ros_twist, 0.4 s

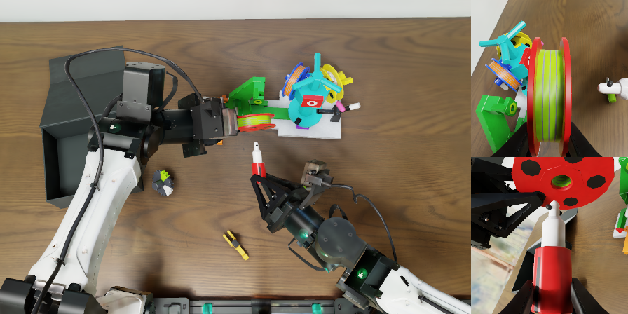R 238 6 228, 74 65 -13, 35 -56 -75, 23. L 332 56 260, 25 -83 -50, -95 -11 -30, 21. Camera 42 40 915, 33 2 -94, 0 -100 -2

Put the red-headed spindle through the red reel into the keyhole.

right_twist: {linear: {x: 0.000, y: 0.000, z: 0.000}, angular: {x: 0.00, y: 0.00, z: 0.00}}
right_gripper: {position: 0.000}
left_twist: {linear: {x: 0.002, y: -0.002, z: 0.000}, angular: {x: -0.02, y: -0.02, z: 0.00}}
left_gripper: {position: 0.000}
